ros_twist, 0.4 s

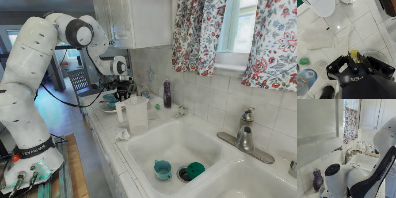R 507 293 87, -11 -12 -99, -82 57 2, 29. Camera 171 -684 532, 46 80 -39, 85 -52 -8

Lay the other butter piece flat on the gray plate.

twist: {linear: {x: -0.066, y: 0.100, z: -0.011}, angular: {x: 0.00, y: -0.01, z: -0.10}}
gripper: {position: 0.029}
